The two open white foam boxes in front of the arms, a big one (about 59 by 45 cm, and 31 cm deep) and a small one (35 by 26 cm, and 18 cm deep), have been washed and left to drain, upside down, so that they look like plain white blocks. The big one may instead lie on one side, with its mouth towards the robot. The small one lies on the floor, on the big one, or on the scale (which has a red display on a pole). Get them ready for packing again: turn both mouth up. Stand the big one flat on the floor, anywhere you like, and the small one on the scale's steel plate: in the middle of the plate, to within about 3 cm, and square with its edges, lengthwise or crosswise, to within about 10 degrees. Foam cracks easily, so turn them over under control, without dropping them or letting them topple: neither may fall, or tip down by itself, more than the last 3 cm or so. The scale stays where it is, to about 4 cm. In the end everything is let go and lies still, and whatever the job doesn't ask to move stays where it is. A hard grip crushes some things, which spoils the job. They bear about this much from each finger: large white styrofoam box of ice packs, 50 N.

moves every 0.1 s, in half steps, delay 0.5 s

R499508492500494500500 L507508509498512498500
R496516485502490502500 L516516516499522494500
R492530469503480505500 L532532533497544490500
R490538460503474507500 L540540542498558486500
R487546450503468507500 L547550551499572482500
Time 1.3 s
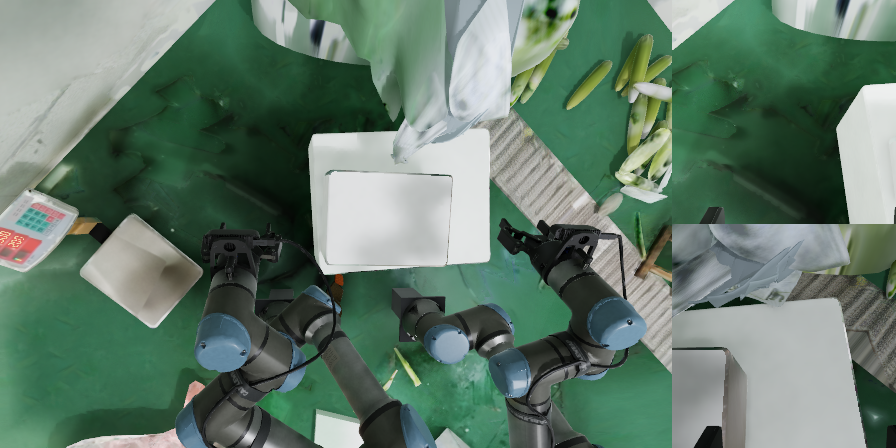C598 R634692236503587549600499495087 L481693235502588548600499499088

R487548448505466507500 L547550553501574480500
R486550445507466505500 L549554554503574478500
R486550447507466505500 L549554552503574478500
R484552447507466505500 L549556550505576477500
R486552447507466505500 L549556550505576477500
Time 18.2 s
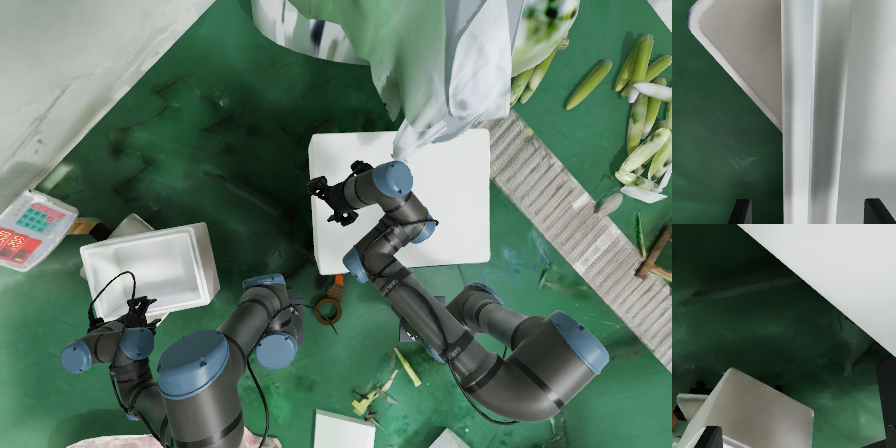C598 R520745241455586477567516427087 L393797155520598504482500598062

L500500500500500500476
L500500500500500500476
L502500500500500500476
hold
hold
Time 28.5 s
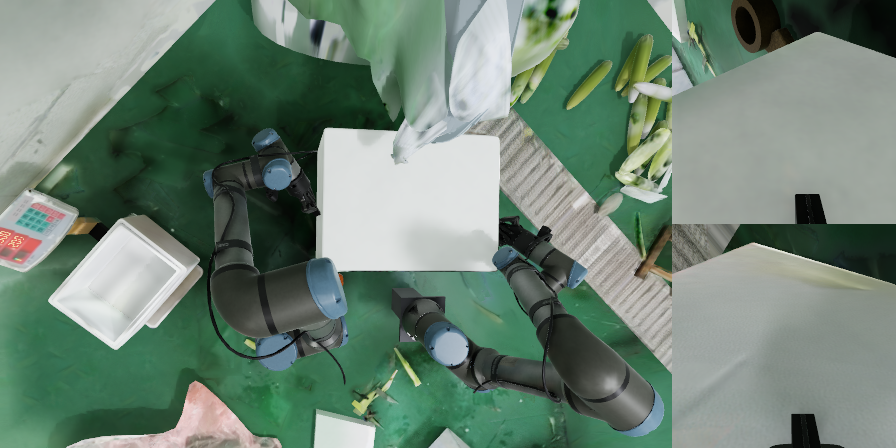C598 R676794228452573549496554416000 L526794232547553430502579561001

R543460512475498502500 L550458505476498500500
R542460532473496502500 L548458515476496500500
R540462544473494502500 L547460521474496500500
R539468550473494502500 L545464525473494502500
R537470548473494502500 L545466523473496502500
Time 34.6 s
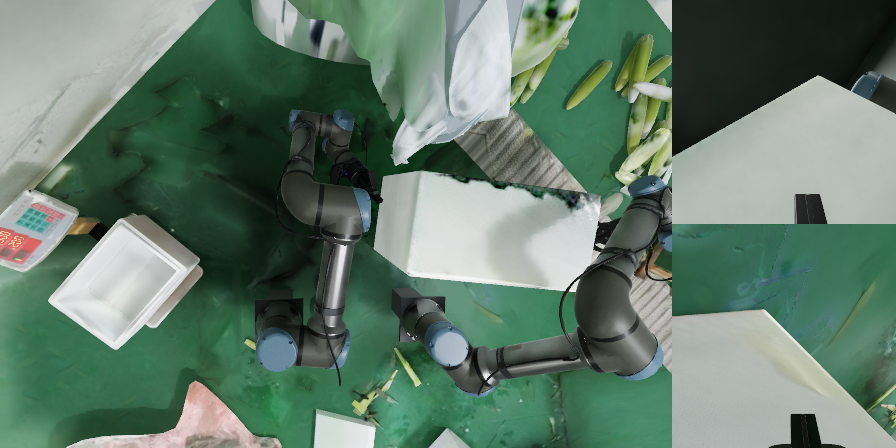C598 R753784202461580455511455411007 L575785242543438434490569428007

R500466389564458475525 L477472474498500500523
R484464405561458469537 L477470474498500498537
R468464418560458464528 L477472474498500498524
R441464449556458460518 L478470472498500500519
R426464467553458455506 L478472472498500500507
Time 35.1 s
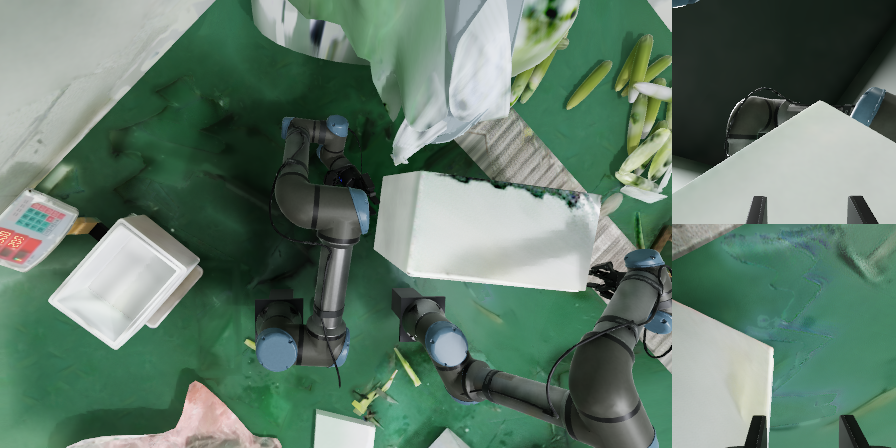C598 R755776175482598495541503409046 L570779237543438435490568428048

R410468497551458453500 L480470473
R403470512551458453500 L479472475
R409480531549458455500 L479472475
R419484541547460454500 L479474477498498500500
R449496543542464460500 L483478479
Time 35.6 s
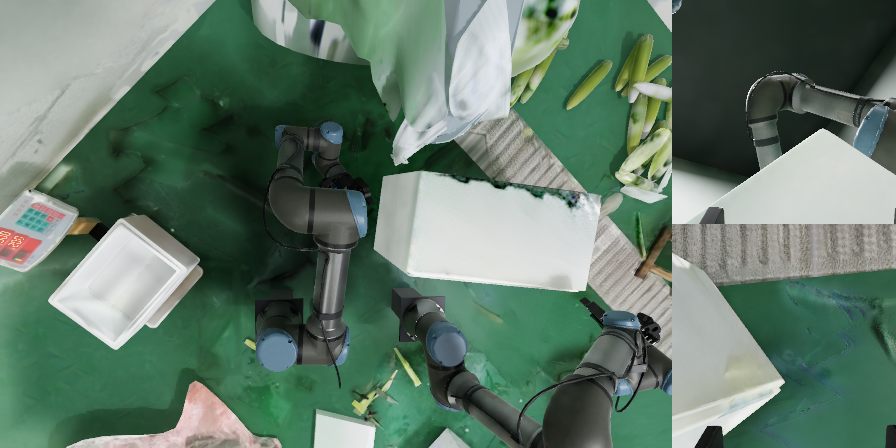C598 R748768157502592539573526436087 L565772231543436436490567426088

R470504538535470467500 L486482484
R494510527526478477500 L492486489
R497510522519484483500 L493490491
R503508510509492491500 L497494495
R501504504 L496496497
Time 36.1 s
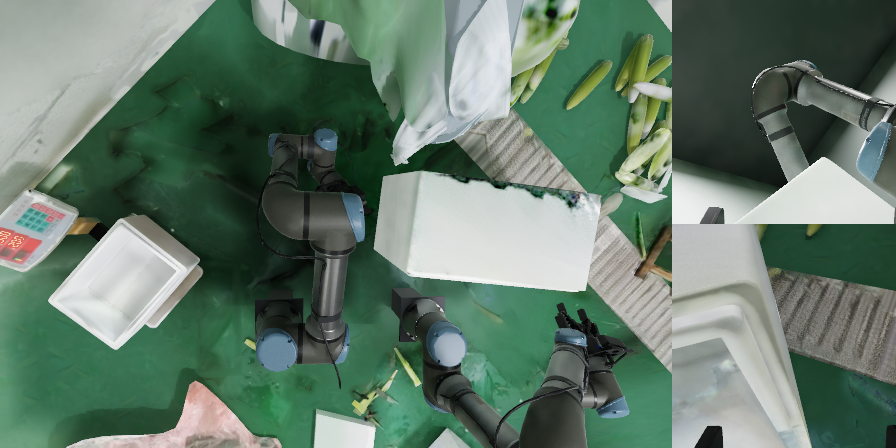C598 R728762161513566574595512473087 L561767225543435437491566426088

hold
hold
hold
hold
R501508510
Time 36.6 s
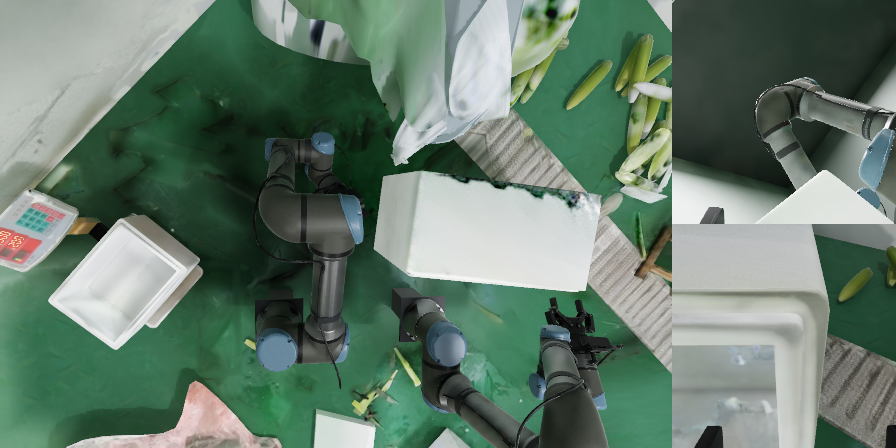C598 R726763167510550586599500488087 L559764223543435438491566425088

R501516522
R502526541500500500492
R505530551500500500492
R505530551500500502488
R503526545
R503522535500500500493
R504518531
R502516527500500500495
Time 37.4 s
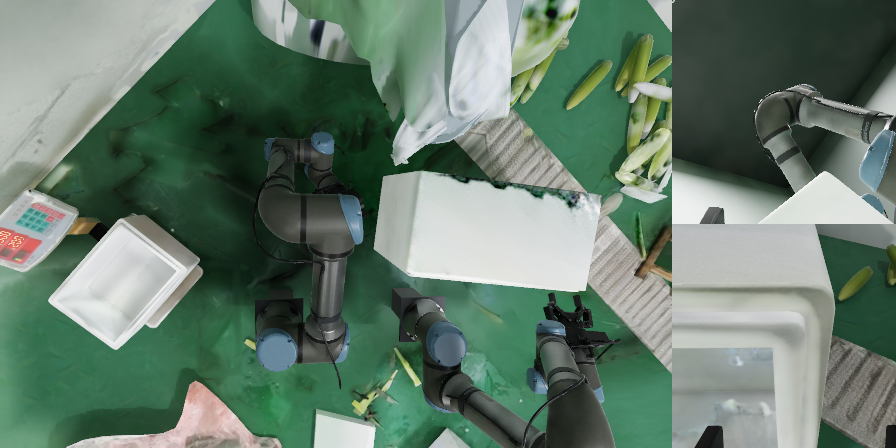C598 R726767171511550586599500488083 L559764223543435437491566425088

R502514525
R500508514
R501502506
R500500502500500500460
R500500502500500500460
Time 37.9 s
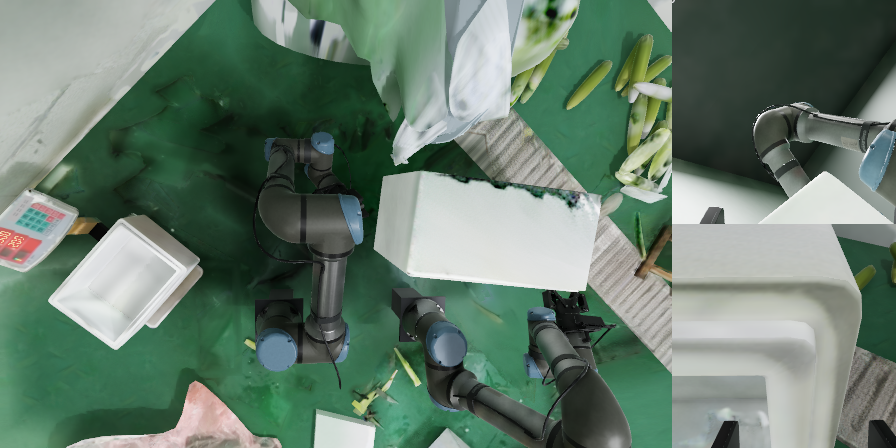C598 R727772180511550586599500487072 L559764223543435437491566425088

R500500502500500500460
R500500502500500500460
R500500500500500500461
R500500500500500500469
R500500500500500500468
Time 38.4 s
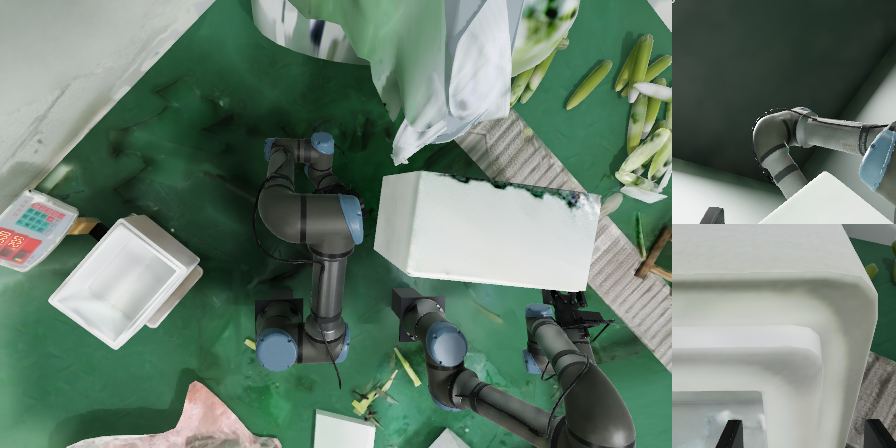C598 R727773183511550586599500487060 L559764223543435437491566425088

R500500500500500500468
hold
hold
hold
hold
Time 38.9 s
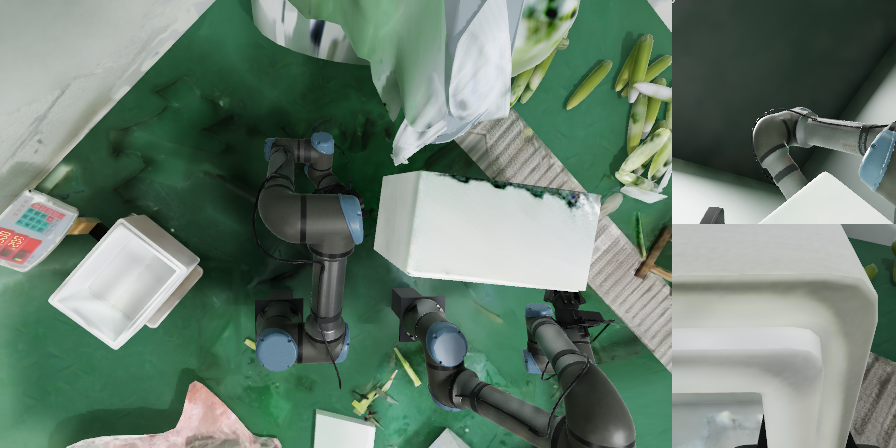C598 R727773183511550586599500487031 L559764223543435437491566425088

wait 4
R517490492496502501490
R532482487494504501490
R567464473486512502490
R586454466482516501490
R615440458473524504490
R625438458471526506490
R631434463466532509490
R628434470466532511490
R612436482463534515490
R602436491465532515490
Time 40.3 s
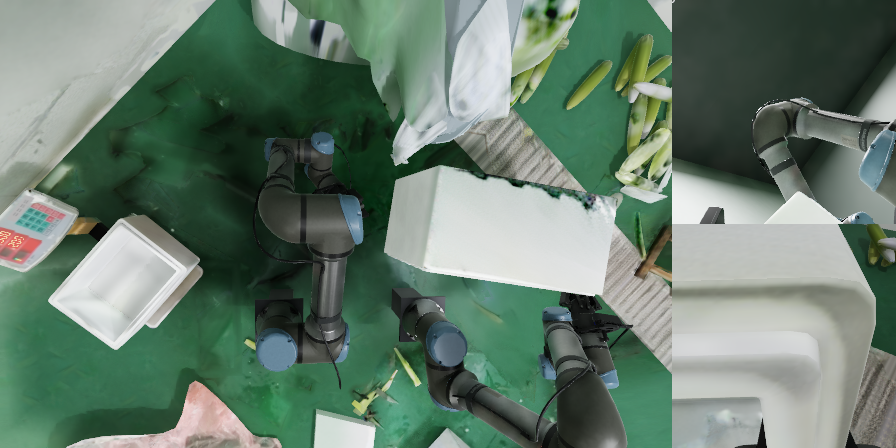C598 R740767178516559579598501480031 L559764223543435437491566425088

R582440504463528519490
R573444513461522520490
R552468528458514526490
R541486534458508526490
R530512543457500528490
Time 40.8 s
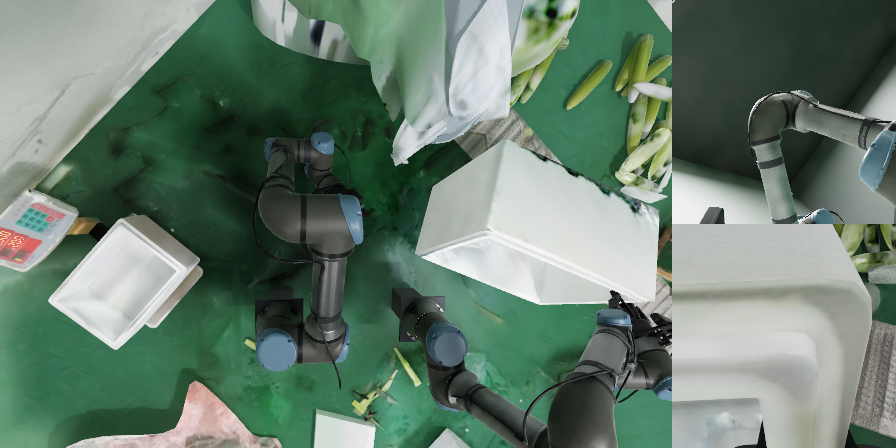C598 R768754171526580555590501456031 L559764223543435437491566425088

R528524546457496528490
R527546550457494528490
R527556550458494526490
R531574551458494526490
R531586549458494526490
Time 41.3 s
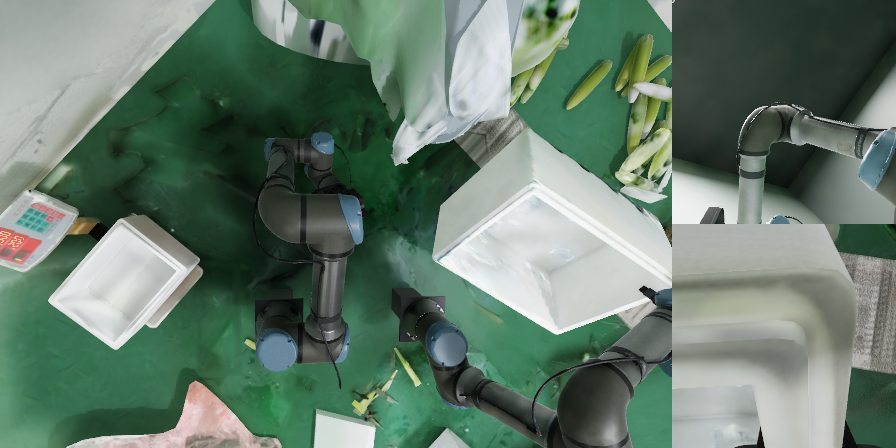C598 R781746175515596522583500444032 L559764223543435437491566425088

R528594543462498523490
R521594537467500519490
R516584529473502516490
R513574522478502515490
R510560516484504512490
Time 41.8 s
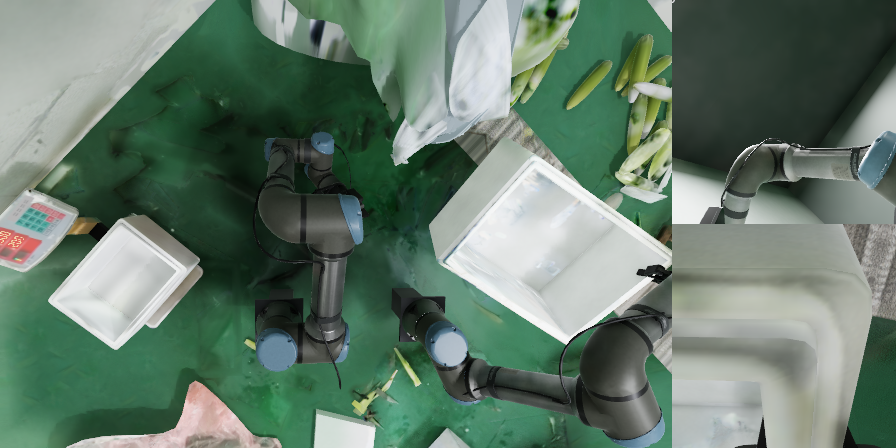C598 R788758186493599488585500448032 L559764223543435437491566425088

R506552515487504508490
R504540511489502506490
R504534511491500505490
R505528507493500505490
R503524507493502505490
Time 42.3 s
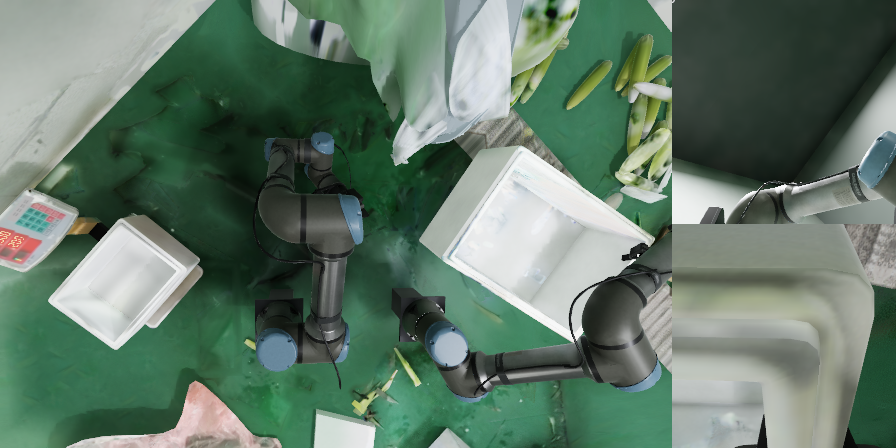C598 R792777193479591466585500447031 L559764223543435437491566425088

R501514504
R499506504
hold
hold
hold
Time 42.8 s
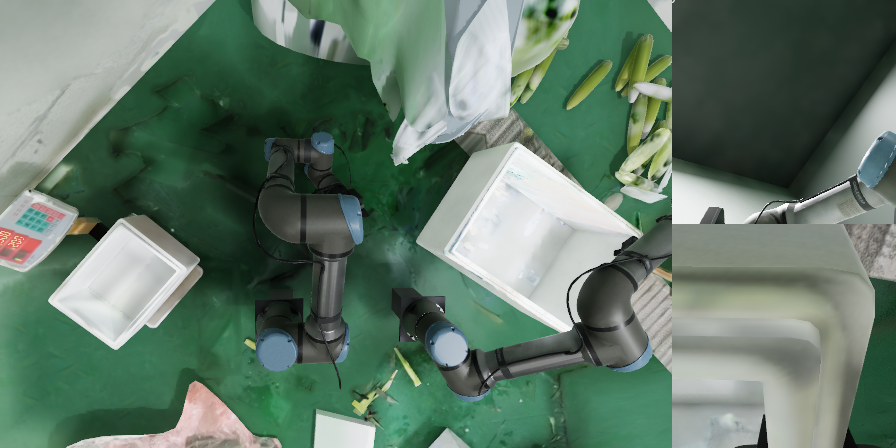C598 R793785194474587459584500446031 L559764223543435437491566425088

R500506502
R500510502
R500514500
R500514500
R500510500500500500540
R500506500500500500540
R500502500500500500540
R500502500500500500540
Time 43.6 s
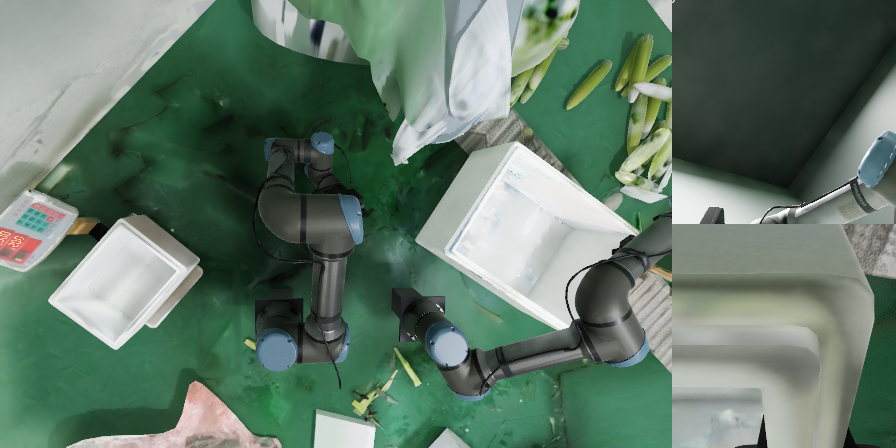C598 R793788195473586458584500446031 L559764223543435437491566425088

R500502500500500500536
R500502500500500500524
R500500500500500500512
hold
hold
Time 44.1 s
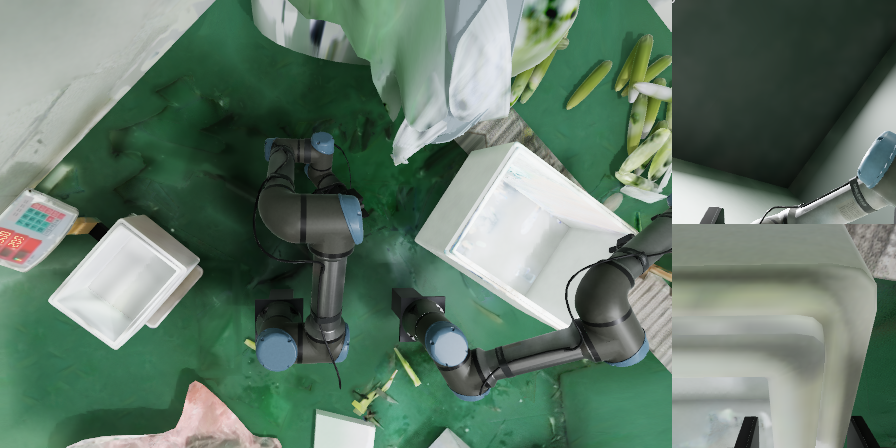C598 R793789195473586458584500446057 L559764223543435437491566425088

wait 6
R500496500
R500474498
R498452498
R490414488
R481388479
R464376468
R455382461
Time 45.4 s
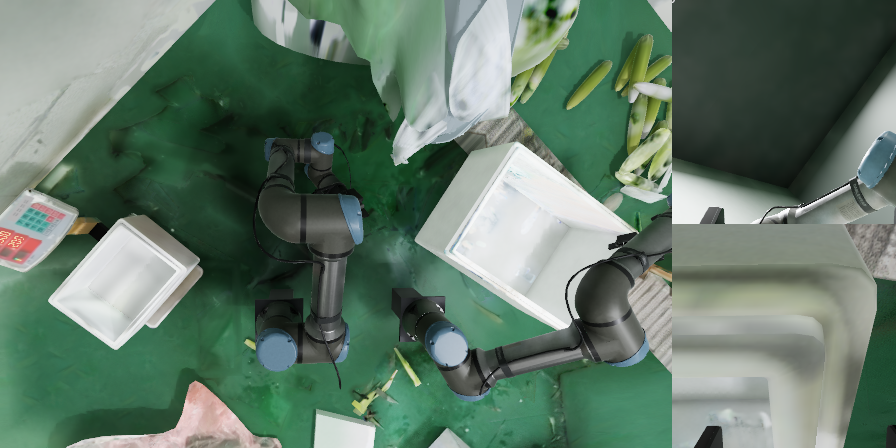C598 R793789195472586458584500446087 L559764223543435437491566425088

R443398461
R443410463
R451438473
R464454481
R481478491
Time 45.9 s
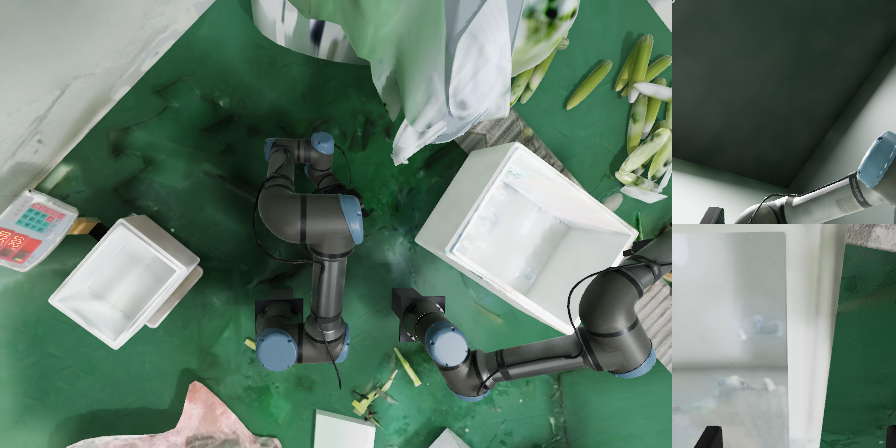C598 R789768191472586458584500446087 L559764223543435437491566425088

R492488497
hold
hold
hold
hold
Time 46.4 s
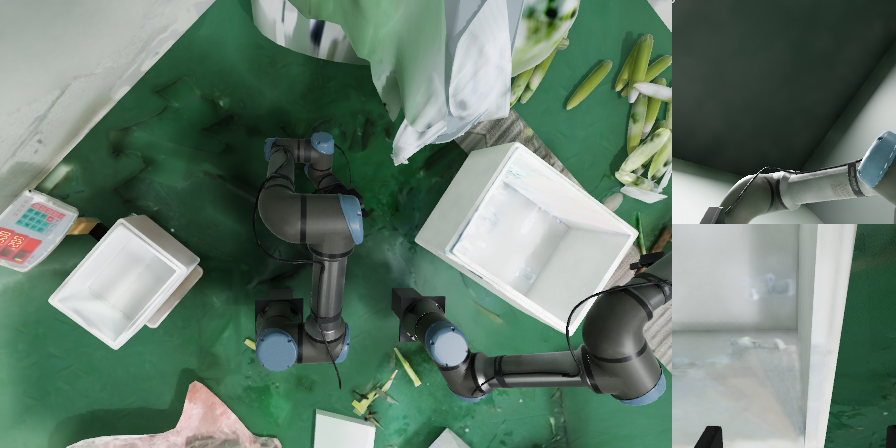C598 R778752185472586458584500446087 L559764223543435437491566425088

hold
hold
hold
hold
hold
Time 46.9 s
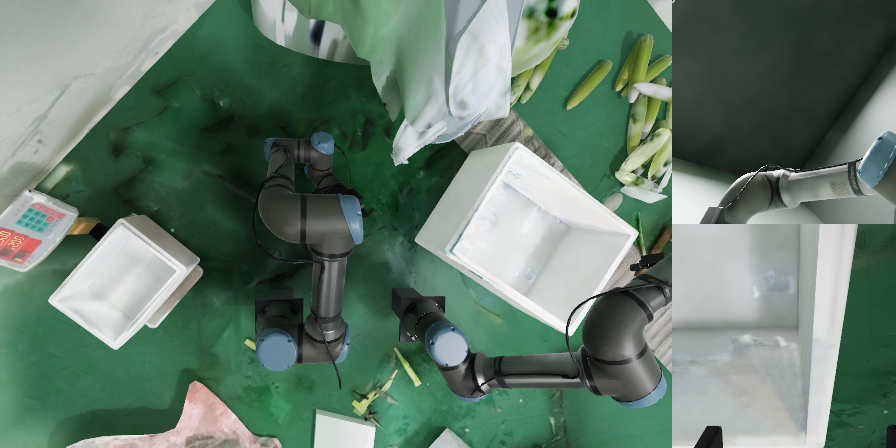C598 R778751184473586458584500446087 L559764223543435437491566425088

hold
hold
hold
hold
hold
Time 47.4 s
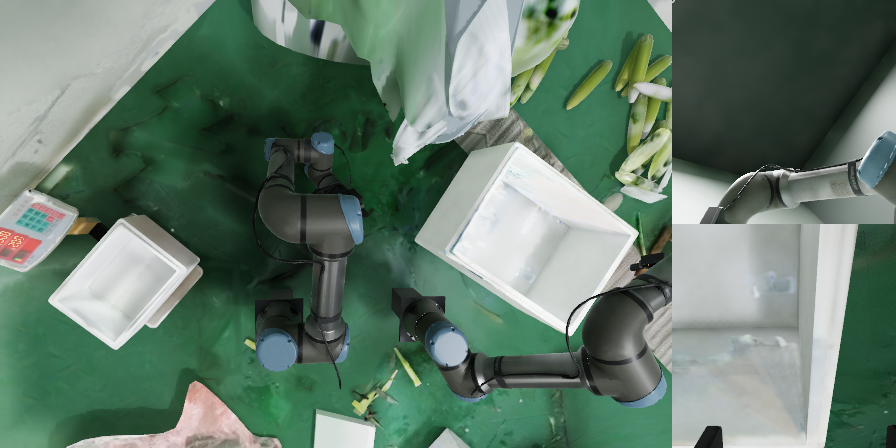C598 R778751184473586458584500446087 L559764223543435437491566425088

done
